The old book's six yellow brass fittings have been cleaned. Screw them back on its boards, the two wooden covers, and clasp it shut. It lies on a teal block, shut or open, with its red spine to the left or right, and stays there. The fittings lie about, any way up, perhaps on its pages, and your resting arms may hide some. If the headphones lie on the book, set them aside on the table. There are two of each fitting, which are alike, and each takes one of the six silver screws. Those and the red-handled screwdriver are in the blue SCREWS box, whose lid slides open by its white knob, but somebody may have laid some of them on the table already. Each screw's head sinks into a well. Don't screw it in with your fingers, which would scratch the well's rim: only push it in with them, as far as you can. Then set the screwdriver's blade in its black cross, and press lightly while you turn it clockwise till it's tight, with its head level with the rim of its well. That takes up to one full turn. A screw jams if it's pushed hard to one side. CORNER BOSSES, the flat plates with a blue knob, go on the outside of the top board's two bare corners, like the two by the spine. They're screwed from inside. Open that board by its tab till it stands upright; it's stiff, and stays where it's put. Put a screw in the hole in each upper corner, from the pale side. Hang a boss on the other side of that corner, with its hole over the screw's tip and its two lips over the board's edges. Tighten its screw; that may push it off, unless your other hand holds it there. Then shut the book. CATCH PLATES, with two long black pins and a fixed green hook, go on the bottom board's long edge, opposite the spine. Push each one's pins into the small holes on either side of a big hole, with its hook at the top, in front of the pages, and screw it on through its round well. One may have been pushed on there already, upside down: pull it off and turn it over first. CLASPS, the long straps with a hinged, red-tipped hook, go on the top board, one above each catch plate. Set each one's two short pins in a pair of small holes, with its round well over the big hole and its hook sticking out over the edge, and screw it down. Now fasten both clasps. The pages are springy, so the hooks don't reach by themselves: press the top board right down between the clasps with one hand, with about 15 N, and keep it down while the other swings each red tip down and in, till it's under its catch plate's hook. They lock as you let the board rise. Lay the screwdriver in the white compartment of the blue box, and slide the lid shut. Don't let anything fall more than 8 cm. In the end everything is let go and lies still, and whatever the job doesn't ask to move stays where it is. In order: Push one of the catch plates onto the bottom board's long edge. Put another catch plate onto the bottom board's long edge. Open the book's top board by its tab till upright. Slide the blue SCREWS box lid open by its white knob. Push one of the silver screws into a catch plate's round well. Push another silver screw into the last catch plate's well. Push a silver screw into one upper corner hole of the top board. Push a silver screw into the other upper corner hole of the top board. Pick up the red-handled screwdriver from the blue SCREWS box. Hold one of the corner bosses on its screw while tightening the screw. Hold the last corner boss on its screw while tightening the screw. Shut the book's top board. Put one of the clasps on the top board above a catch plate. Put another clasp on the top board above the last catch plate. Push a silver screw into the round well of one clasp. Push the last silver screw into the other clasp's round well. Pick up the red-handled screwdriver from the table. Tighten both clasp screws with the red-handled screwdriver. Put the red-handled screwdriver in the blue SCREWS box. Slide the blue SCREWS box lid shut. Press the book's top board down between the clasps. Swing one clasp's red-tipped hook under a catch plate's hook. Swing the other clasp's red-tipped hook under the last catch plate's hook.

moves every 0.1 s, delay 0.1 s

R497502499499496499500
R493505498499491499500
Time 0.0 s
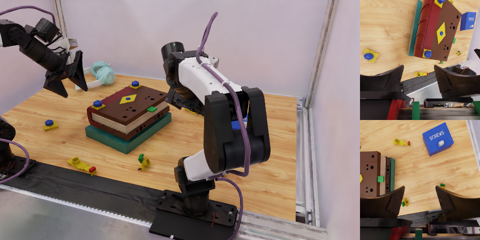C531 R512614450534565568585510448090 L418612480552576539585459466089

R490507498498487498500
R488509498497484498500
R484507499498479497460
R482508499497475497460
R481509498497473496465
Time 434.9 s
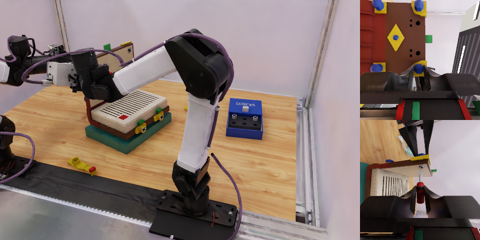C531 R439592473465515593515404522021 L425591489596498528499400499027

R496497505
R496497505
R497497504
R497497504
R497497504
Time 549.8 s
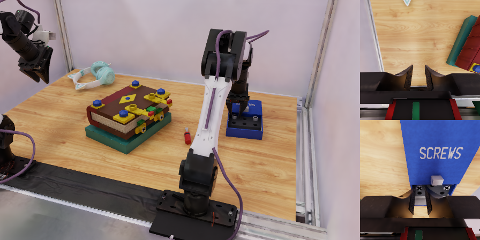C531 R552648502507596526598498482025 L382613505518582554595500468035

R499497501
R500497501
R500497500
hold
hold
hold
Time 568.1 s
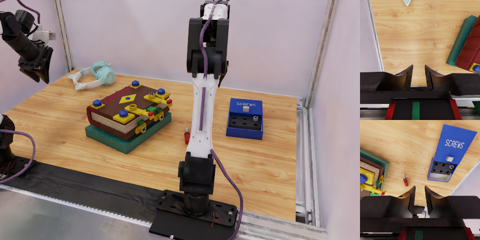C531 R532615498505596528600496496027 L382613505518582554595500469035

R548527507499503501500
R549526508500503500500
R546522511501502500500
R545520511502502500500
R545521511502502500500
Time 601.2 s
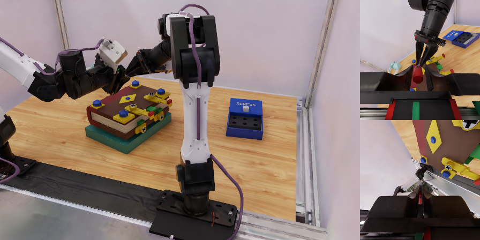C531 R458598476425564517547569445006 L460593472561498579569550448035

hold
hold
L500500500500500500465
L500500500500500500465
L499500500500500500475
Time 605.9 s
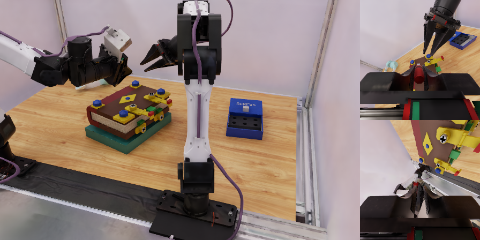C531 R475592478429568519551568447020 L464587477560509579571540442021

R542514477505499478500 L512524513476502514490
R540515477504498479500 L509530509479502515490
R542519476504498477500 L510528509478502515490
R544522475504498475500 L510522510478501513490
R537522478502498479500 L508517509482500510490
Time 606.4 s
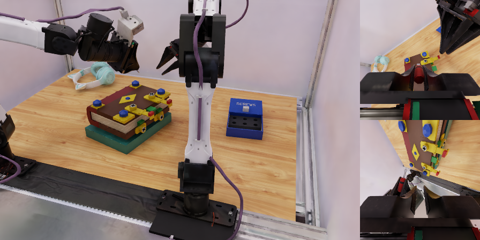C531 R489594473444578527564561454020 L469589482560535572565531430021

R540521479504499477500 L508517510481500510490
R543522481506498475500 L508519509479501511490
R536521483504499479500 L507516509482501510490
R540520485506499477500 L508516511481500509490
R542521485507499475500 L506520509479501511490
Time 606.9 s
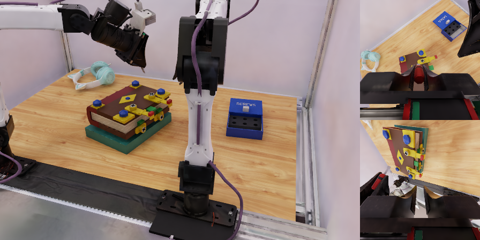C531 R501598468461586533577550460020 L472591487557554562563519425021

R536520487504499479500 L507516507483501509490
R540519486505499477500 L507520510481500509490
R543520486507499475500 L506524508479501511490
R536520487505500479500 L506519507483501509490
R539519486506500477500 L506523510481500509490
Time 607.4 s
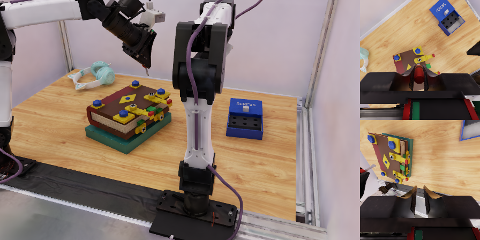C531 R513604462480590540586535464020 L478592491554569548562506421021

R543517488507499475500 L503529508479501511490
R537518490505500479500 L504522506483501509490
R538516489505500478500 L501526504488500507490
R536514492505500479500 L495529497492501507490
R536516490504500480500 L496525497496501505490
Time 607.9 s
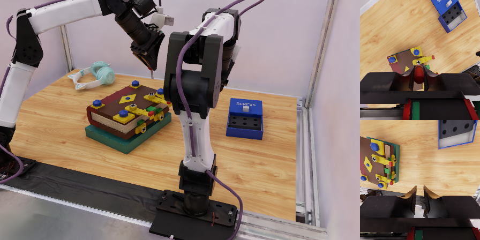C531 R523607458496588548593521469020 L479599495549580535562497421021

R531513492503501483500 L498521500498500503490
R528510494503501485500 L500512502
R524509496503501486500 L502502504
R523509495502501487500 L503496504502500498490
R521508495501501488500 L502496504
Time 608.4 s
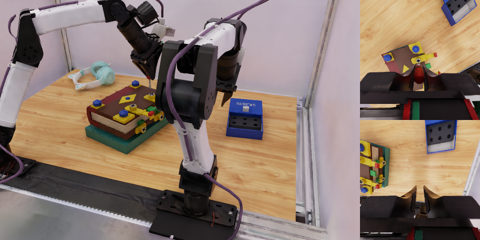C531 R531610456507585553595510470020 L478605494545583532561497421021

R520507495501501489500 L502496504
R519508495501501490500 L502496504
R518508494501502491500 L501497503
R517508495500502491500 L501497502
R514507496500502492500 L501497501
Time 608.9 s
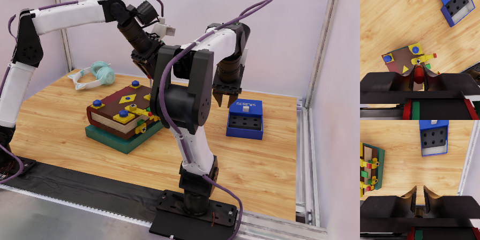C531 R535610455513582556596505472020 L479605494546582533561497421021

R511507497499502494500 L500498500
R510507497498502495500 L500498500
R509507497498503496500 L500498501
R508507497498503496500 L500498501
R508507497498503496500 L500498500
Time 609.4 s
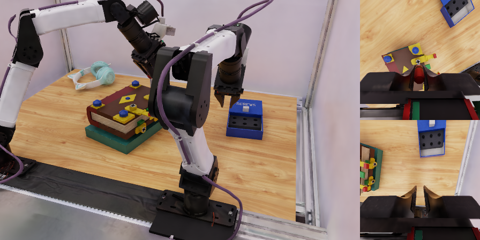C531 R536610455514581557596503472020 L479605494546582533561497421021

R507506497498503496500
R505504498499502497500 L500498500
R503501499 L500498501
L500498501
hold
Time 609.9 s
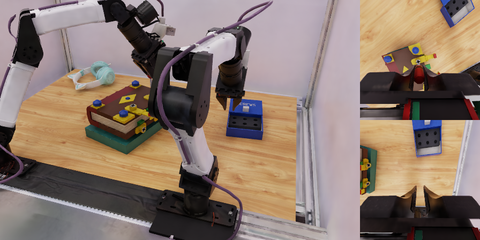C531 R538612454519581555595499470020 L479604494547582533561497421021

hold
hold
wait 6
L501501500499495503490
L502502500499491506490
L501504501499486506490
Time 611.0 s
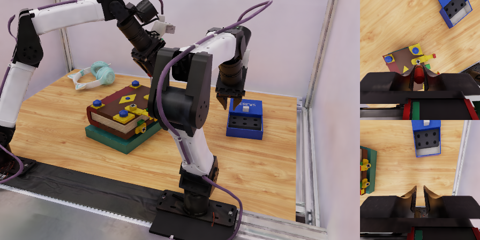C531 R538612454519581555595498470020 L480599495549580535562496422021

L497519500498481509490
L491531496496479511490
L492528497496478509490
L494526499498483507490
L495524501499487505490
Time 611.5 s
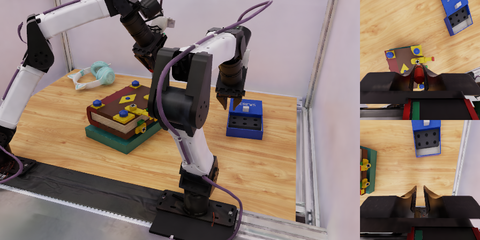C531 R538612454519581555595498470020 L480599495540582541575497433021

L496527501499492505490
L497529499499495505490
L499523500499496503490
L500515502500497500490
L500507502501497499490
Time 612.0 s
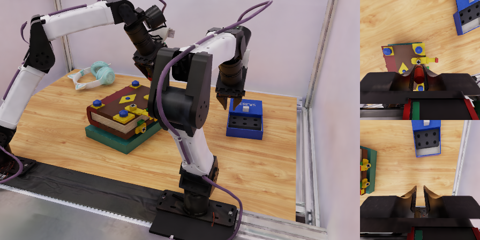C531 R538612454519581555595498470020 L479607495533585541579499438021

L499505501501497499490
L499503501501497499490
L498504501
L498505501
L497505502
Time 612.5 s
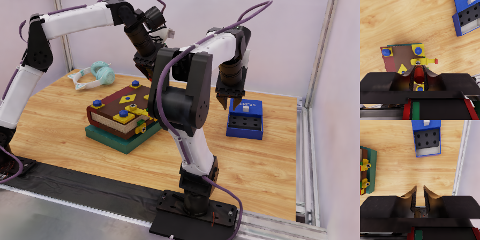C531 R538612454519581555595498470020 L480608495534584542579498439021

L497505502
L498503502
L498501503
L498501503
L498501503
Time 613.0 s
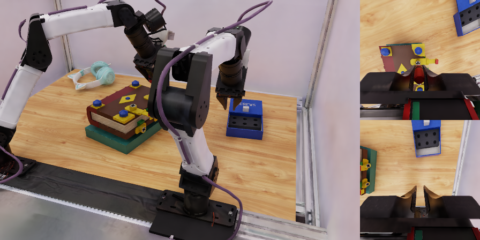C531 R538612454519581555595498470020 L479609495534584542580498439021

L498502502
L498501502
L499502501
hold
hold
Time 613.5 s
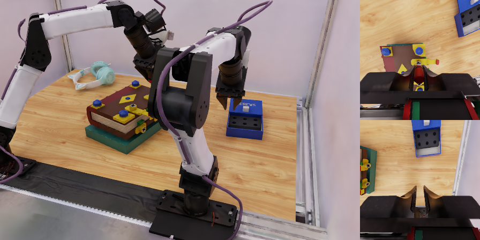C531 R538612454519581555595498470020 L479609496533584543580499440021

L499502500
hold
hold
hold
hold
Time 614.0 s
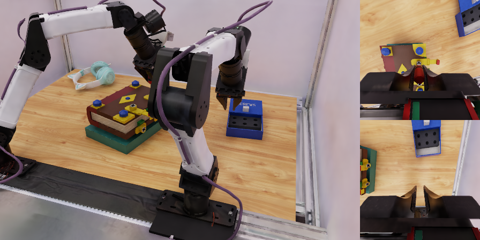C531 R538612454519581555595498470020 L479610496533584543580499440021

hold
hold
L500501500
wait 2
L500501500
hold
L500501499
L500501499
L501501498
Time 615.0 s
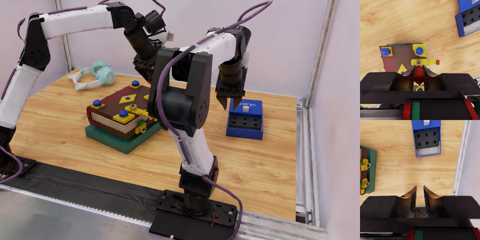C531 R538612454519581555595498470020 L479610495533584543580499440021

hold
L501501499
hold
L501502499
L500502499
L500503499501500501490
L500503500
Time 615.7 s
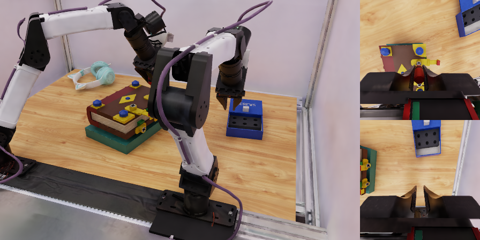C531 R538612454519581555595498470020 L479611496532584543581499441021

L501503500
L501504499
L501505498499501499490
L501504498
L501504498
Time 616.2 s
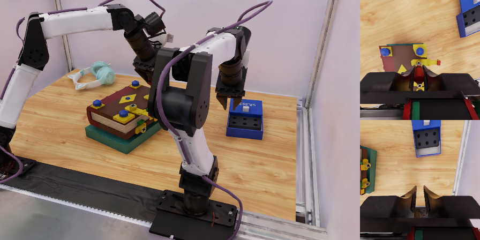C531 R538612454519581555595498470020 L479611496533584544581499441021

L501504498
L501504498
L501504498
L501504497
L501503497
L501503498
L501502498
L501502498
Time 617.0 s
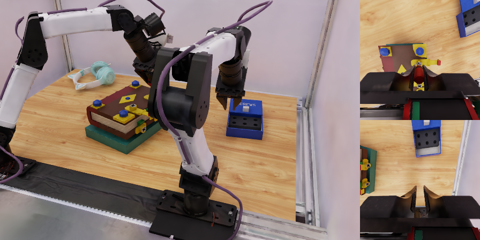C531 R538612454519581555595498470020 L479612496533584543581499441021

L501502498
hold
hold
hold
L499501502500508501490
L499503504501516501490
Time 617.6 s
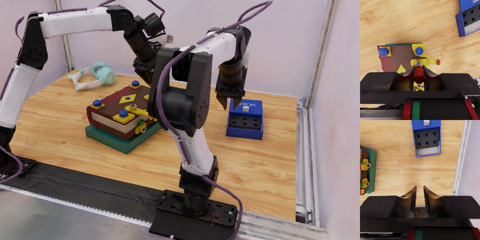C531 R538612454519581555595498470020 L479612495534584542580498440021

L500504503501523501490
L501504501501527501490
L502504500500529501490
L502505500500530502490
L502504499500530502490
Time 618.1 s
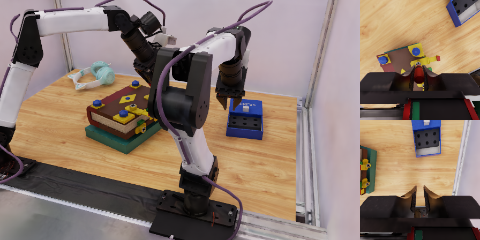C531 R538612454519581555595498470020 L480612495545584531560497420021

L502504499500531502490
L503506499500531502490
L503507499500531502490
L504508499500531502490
L505509499500531502490
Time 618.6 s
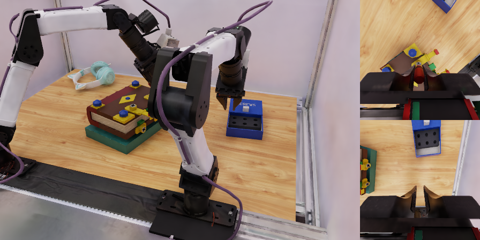C531 R538612454519581555595498470020 L480612494553584515530498405021

L504510499499531502490
L504511499499531502490
L504512497499531502490
L504513496499531501490
L504512496499523501490
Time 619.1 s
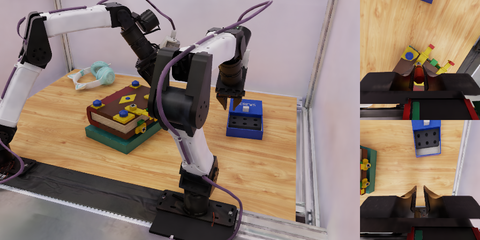C531 R538612454519581555595498470020 L480613493554584496497498400021

L504512498499515500490
L504512499499509501490
L504513500498506501490
L500500500500500500490
L500500500500500500490
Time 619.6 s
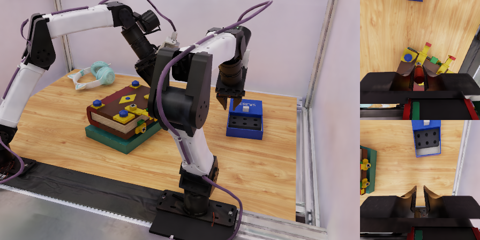C531 R538612454519581555595498470020 L480613492553584492486499401021

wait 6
L501501499500495500490
L501501498501491500490
L501491498501491501490
L500481501501493501490
L498478502500493502490
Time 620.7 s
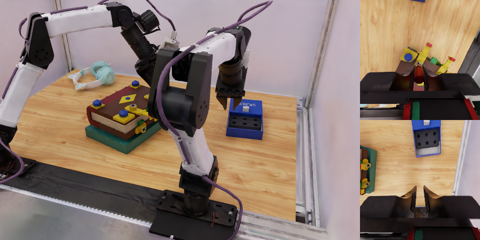C531 R538612454519581555595498470020 L480611493554584495492499400021

L496480502498492502490
L491498498497494505490
L490511497496495506490
L492514498497497505490
L494515498497498504490
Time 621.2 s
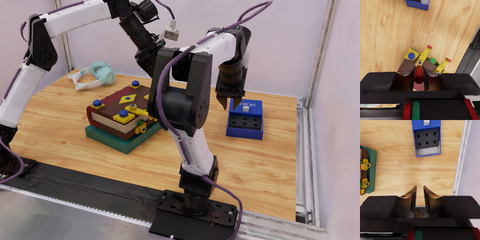C531 R538612454519581555595498470020 L480607493554584496496498400021

L497509499
L500503500
hold
L501493501
L499493500
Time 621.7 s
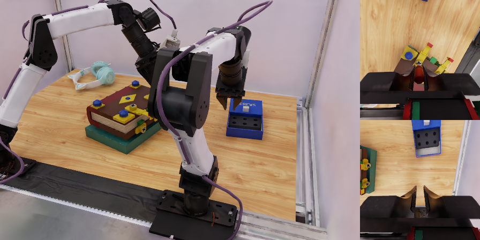C531 R538612454519581555595498470020 L480611493552585495496496400021

L499493500
L498493499
L498493499
L498493499
L498492500
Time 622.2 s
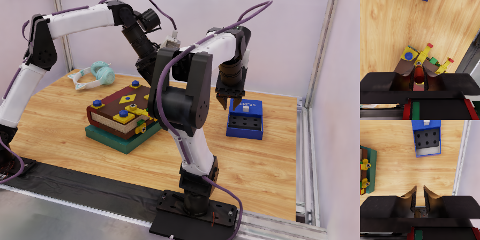C531 R538612454519581555595498470020 L480612493552585495497496400021

L499493500
L500497501
hold
L500504501
L500505501
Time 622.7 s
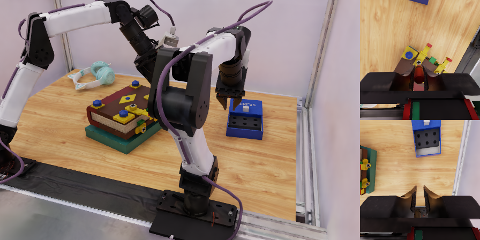C531 R538612454519581555595498470020 L480609492554584496497497400021

L500505500
L500504500
L500503500
L500502501
L500503500
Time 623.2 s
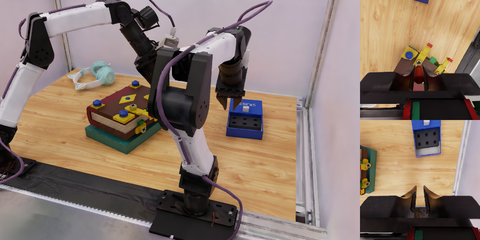C531 R538612454519581555595498470020 L480610493554584496497497400021

hold
hold
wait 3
L501497499500500501490
L501495497500499502490
L502497497
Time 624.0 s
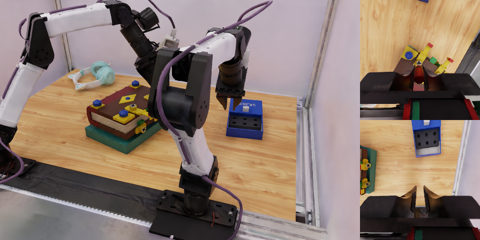C531 R538612454519581555595498470020 L480610493554584497498498400021

L502504496
L502512494498501504490
L501511494498502503490
L501509495498503502490
L501509495498503502490
L501509495498503502490
L501510495498503502490
L501510495498503502490
L501510495498503502490
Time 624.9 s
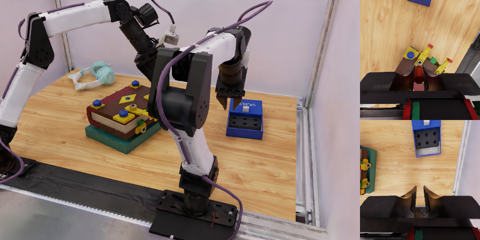C531 R538612454519581555595498470020 L480608493554584498499499400021

L501509495498503501490
L502508495498502501490
L502508495498502501490
L503503497
L503503497
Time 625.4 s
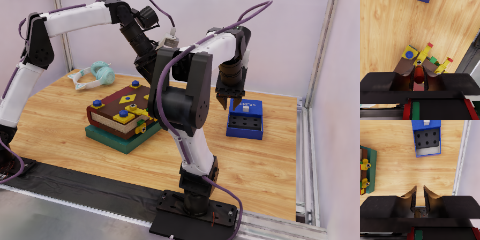C531 R538612454519581555595498470020 L480610493553585497498497400021

L503503498
L502504499
L501504500
L501504501
L500504501
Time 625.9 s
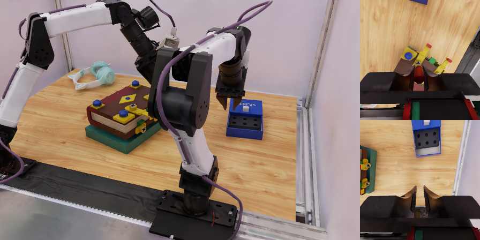C531 R538612454519581555595498470020 L480610492554584496497497400021

L500503501
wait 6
L499500501
L499501501
hold
hold
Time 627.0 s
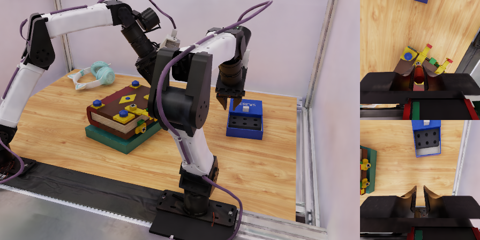C531 R538612454519581555595498470020 L480611492553585495497497400021

L500500500
hold
L500500501
L500500501
L500500499
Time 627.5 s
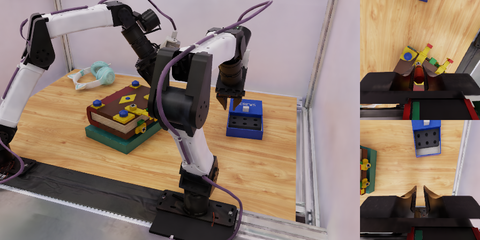C531 R538612454519581555595498470020 L480612492553585495497496400021

L501501498
L500499499
L500500500
hold
hold
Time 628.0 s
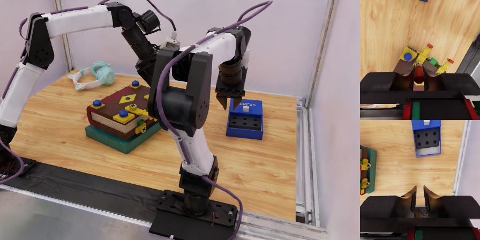C531 R538612454519581555595498470020 L480613492553585496497497400021

hold
hold
L499500501500505499490
L498500502499510498490
L498500501499515498490
L499500498499518498490
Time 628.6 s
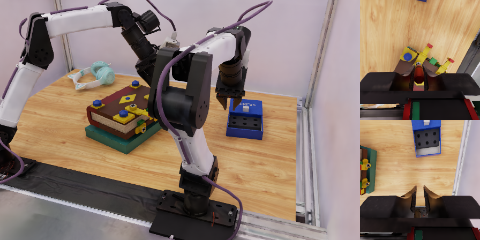C531 R538612454519581555595498470020 L480613492554584493491498400021

L500501498498514499490
L501502498499510500490
L501502499498506500490
L501502499498504500490
L500500500500500500490
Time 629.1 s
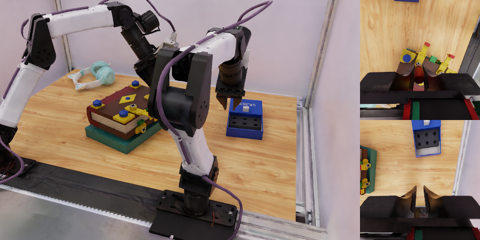C531 R538612454519581555595498470020 L480613491553584488481498402021

hold
hold
L499500503
L499501503
L499500503
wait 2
L500501499501496500490
L501501497501491500490
L501491498501492501490
L501481500501494502490
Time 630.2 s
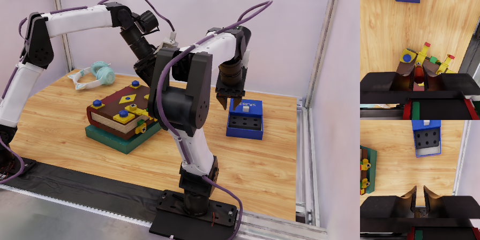C531 R538612454519581555595498470020 L480613492555583490486498401021

L500478502500494502490
L498478503499493502490
L493492499498494503490
L491503498498496504490
L491508498499497505490
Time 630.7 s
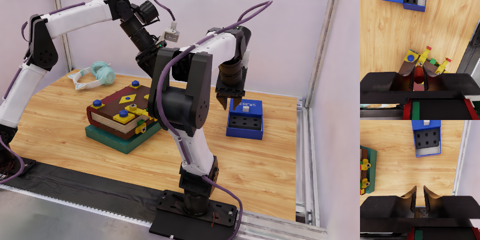C531 R538612454519581555595498470020 L482606493557582493490498400021

L493506499499499503490
L496499500
L497497501
L497495500
L497492500
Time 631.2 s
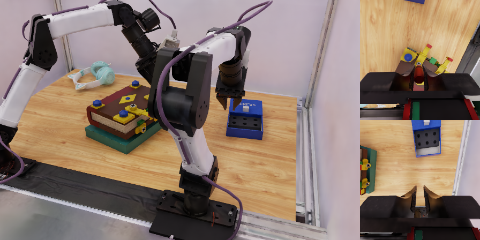C531 R538612454519581555595498470020 L481611492554584492491496400021

L497493500
L497493500
L497493500
L498494499
L498494499
